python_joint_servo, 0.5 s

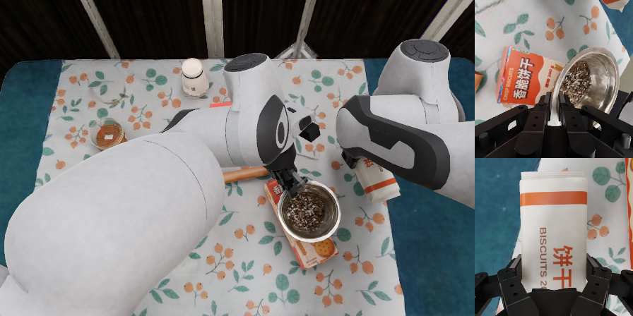R joints -15 20 9 -122 -10 132 117, 525 -317 97, -17 -6 -98, -34 94 0, 67. L joints -33 25 2 -112 -35 122 -5, 440 -129 120, -38 -32 -87, -65 -57 50, 9. Camera 236 -14 844, 36 0 -93, 2 -100 1
right.servo_j([-0.255, 0.345, 0.159, -2.136, -0.179, 2.303, 2.040])
right.gripper.move(0.067)
left.servo_j([-0.570, 0.444, 0.030, -1.948, -0.607, 2.125, -0.083])
left.gripper.move(0.009)

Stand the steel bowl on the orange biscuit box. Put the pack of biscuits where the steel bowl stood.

right.servo_j([-0.251, 0.307, 0.160, -2.178, -0.172, 2.312, 2.041])
right.gripper.move(0.027)
left.servo_j([-0.569, 0.439, 0.029, -1.955, -0.609, 2.125, -0.081])
left.gripper.move(0.000)
